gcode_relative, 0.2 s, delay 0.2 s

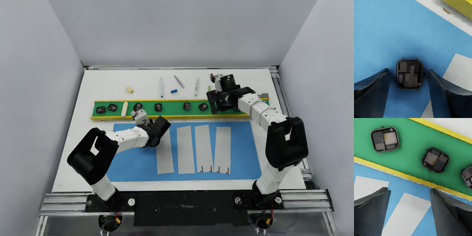R 404 -171 110, 53 17 -83, 31 -95 1, 54. L 296 180 28, 59 38 -71, 53 -85 -2, 54. Camera -162 26 962, 52 0 -86, -1 -100 -1

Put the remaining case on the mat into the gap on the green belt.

T1 G91 G1 X0.0 Y0.0 Z0.0 A0.0 B0.0 C0.0 S54.5
T2 G91 G1 X0.2 Y-0.2 Z0.4 A-0.1 B0.0 C0.1 S47.9
